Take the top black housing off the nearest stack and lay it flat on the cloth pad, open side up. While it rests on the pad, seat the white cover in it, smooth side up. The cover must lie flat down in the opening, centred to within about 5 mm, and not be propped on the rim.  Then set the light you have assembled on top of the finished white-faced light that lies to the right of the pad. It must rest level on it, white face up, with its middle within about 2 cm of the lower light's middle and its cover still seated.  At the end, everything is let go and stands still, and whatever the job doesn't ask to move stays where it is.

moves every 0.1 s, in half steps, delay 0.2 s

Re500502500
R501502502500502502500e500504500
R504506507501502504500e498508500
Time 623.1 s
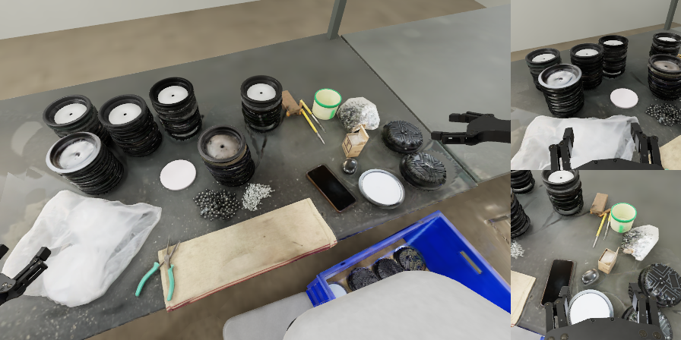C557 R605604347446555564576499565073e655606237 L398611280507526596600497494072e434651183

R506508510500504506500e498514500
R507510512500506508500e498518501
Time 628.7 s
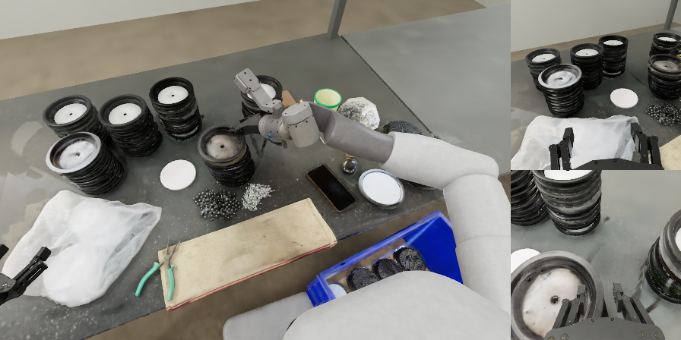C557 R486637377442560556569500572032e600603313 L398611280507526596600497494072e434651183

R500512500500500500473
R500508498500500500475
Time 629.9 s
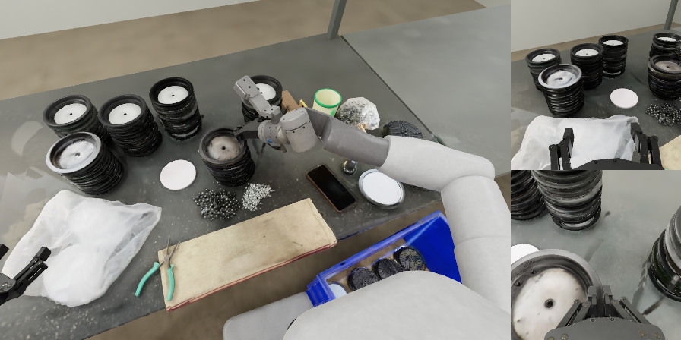C557 R486640377443561555569500572009e600604313 L398611280507526596600497494072e434651183

R497460503
R498480501
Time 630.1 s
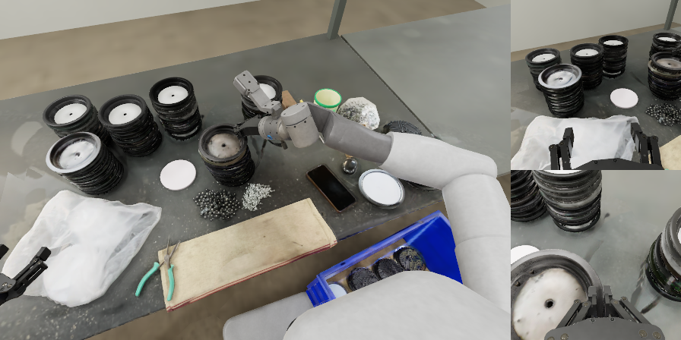C557 R487636377443561555569499572009e600602313 L398611280507526596600497494072e434651183

R498492501
R498492501
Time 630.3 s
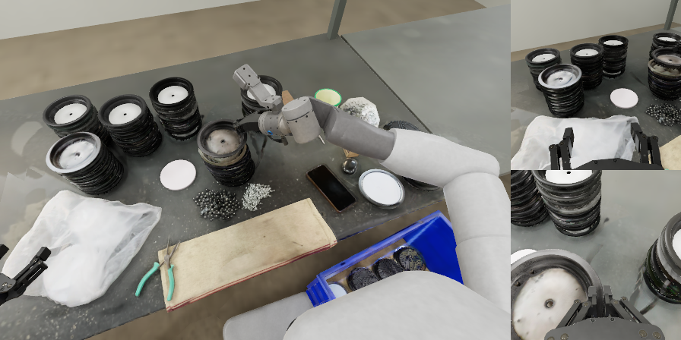C557 R486633377443561555569499572009e600601313 L398611280507526596600497494072e434651183

R498492501
R498492501
R498494501
R498496500
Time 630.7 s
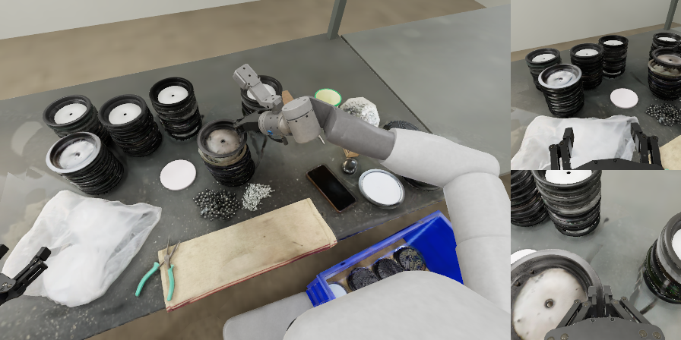C557 R486633377443560555569499572009e600601313 L398611280507526596600497494072e434651183

hold
hold
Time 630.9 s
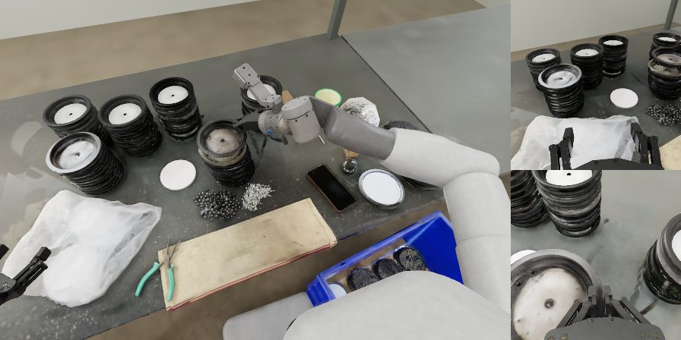C557 R486633377443560556569499572009e600601313 L398611280507526596600497494072e434651183

hold
R501498480500496502493 L508508517498502500500
R504498460500492500493 L516518533496502501500
R510500430498486500493 L529530557493504502500
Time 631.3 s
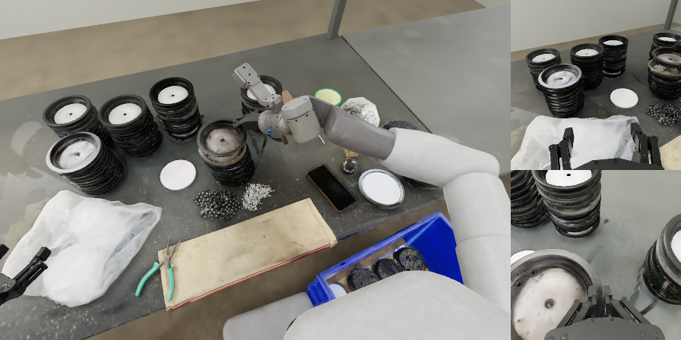C557 R486632377442560555569500572009e600601313 L398611280507526596600497494072e434651183

R513500410498482500493 L537536572493506502500e492496506
R515504394500478500493 L546544586493508502500e488496514
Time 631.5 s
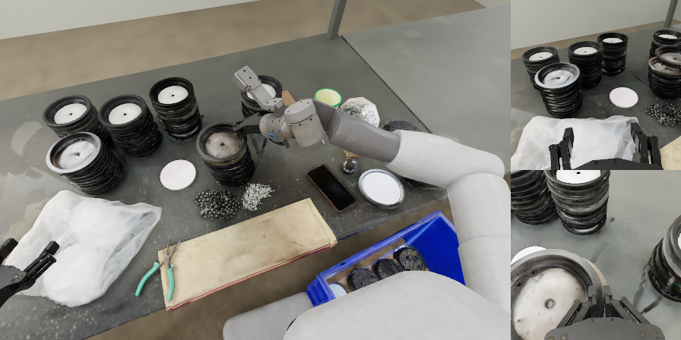C557 R486632373441560554567500574009e602601313 L399612283507527596600497494072e434651184

R517510387500476500493 L549554591489508503500
R515530384500474500493 L554550596489508501500
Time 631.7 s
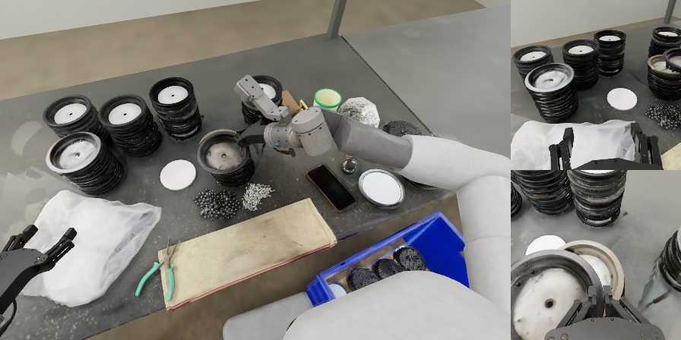C557 R487631361436560548561500580009e607601311 L403617293508530595600498492072e433651186

R514546390500474500493 L552546596491508504500
R515574401499474498493 L552548596491508504500
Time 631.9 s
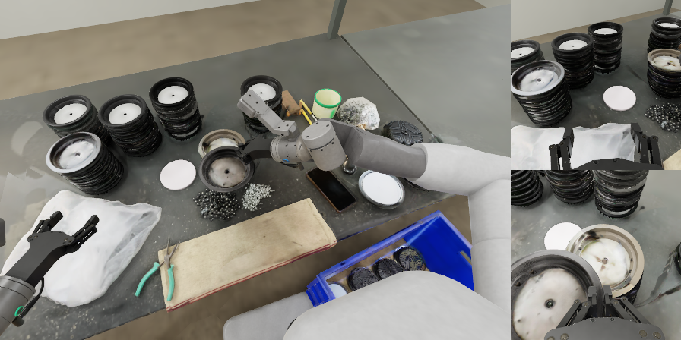C557 R489632349432560543553500585009e613602309 L408623302510534594599498490072e432651190

R515588411499474498493 L552550596489508501500
R515602419497476497493 L550554593487512503500e469480556
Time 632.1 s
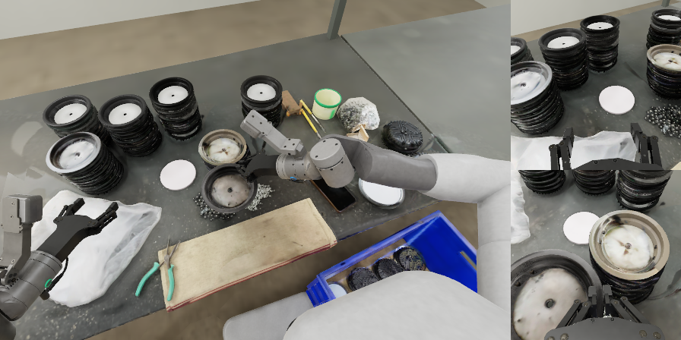C557 R490637339428559536544500590009e617604306 L413628312511537592599500488072e430652196

R513608425497478497493 L548556593484514504500e463470557
R513604439497484497493 L541564589480516507500
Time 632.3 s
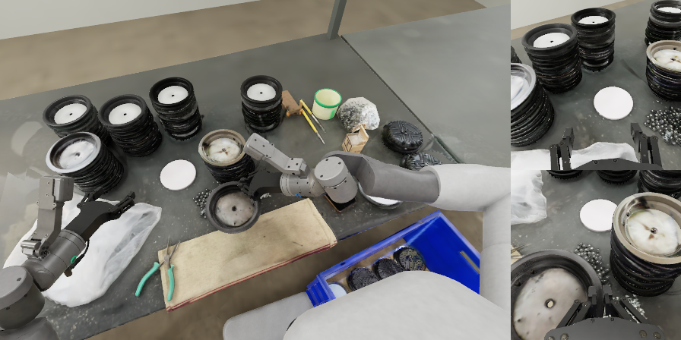C557 R490646330425559529536499593009e621606304 L418633322514541590599500485072e429651202

R510598451497488497493 L544566588478520507500
R507578473496492499493 L537572582473522510500
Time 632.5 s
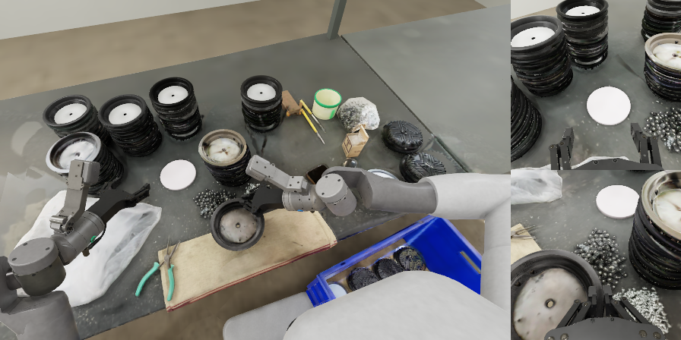C557 R491656324423559524529499596009e623609302 L422640331518547586598500480072e425648208

R507562487 L534576579470524511500
R505542497 L526576569475522510500
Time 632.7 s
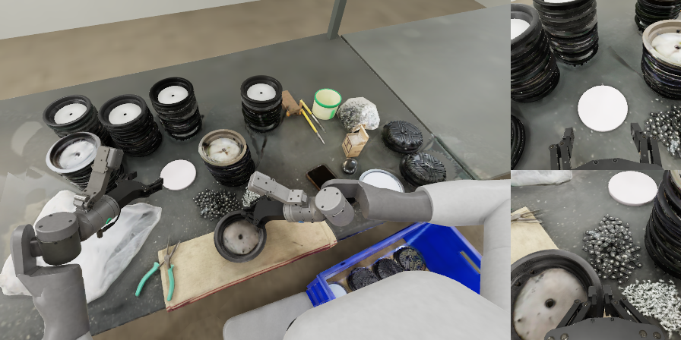C557 R492664319422559520525499597009e623612301 L427647340523555580596501472072e422644217

R501530494 L522574557477520509500
R501516496 L515562539482514506500
